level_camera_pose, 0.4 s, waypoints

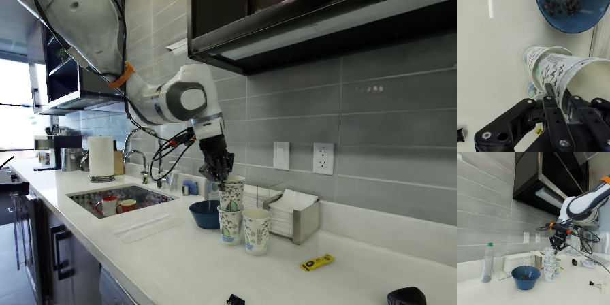R -17 157 666, 20 95 22, 63 -30 72, 10. Camera 348, 0 8 100, 100 0 0
R496539417520595522563470572010

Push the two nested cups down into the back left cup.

R496552417521595524563468570010
